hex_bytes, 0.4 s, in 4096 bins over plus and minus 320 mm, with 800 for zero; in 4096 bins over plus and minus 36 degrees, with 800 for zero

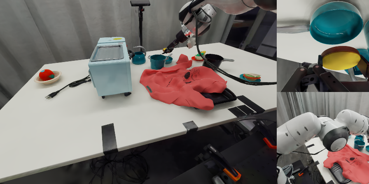R 216 296 891, -55 75 37, -57 -1 -82, 64. Camera 399, -2 62 78, 100 4 0

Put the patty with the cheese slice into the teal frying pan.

7FF804802800800800BB5
